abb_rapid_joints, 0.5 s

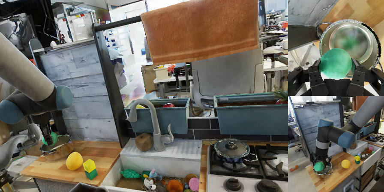R joints -160 -35 85 -154 -78 62, 646 435 92, 15 28 -95, -62 -72 -32, 55. Camera 179 -294 428, 86 41 -30, 37 -91 -19
MoveAbsJ [-160.0,-35.2,85.2,-154.2,-77.5,61.5], vmax, fine, tool0;
g_MoveTo 55.2;

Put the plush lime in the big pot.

MoveAbsJ [-159.9,-34.0,85.0,-155.3,-77.5,61.5], vmax, fine, tool0;
g_MoveTo 15.0;
